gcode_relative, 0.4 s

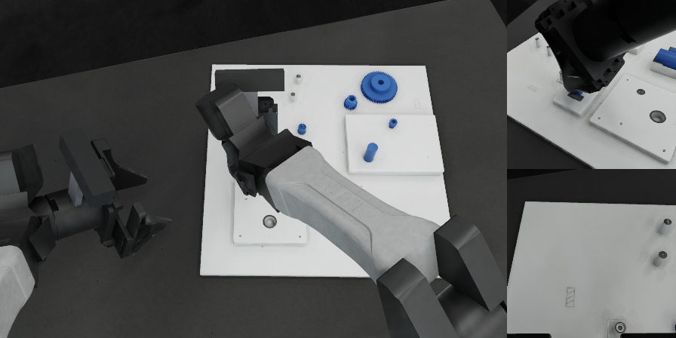R 551 -95 35, 72 -21 -67, -26 -97 2, 7. L 471 76 90, 25 -88 -41, -96 -28 1, 73. Camera 169 6 763, 42 -11 -90, -27 -96 -1

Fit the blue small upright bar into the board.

T1 G91 G1 X-0.3 Y3.9 Z2.0 A1.6 B-0.6 C2.2 S0.0
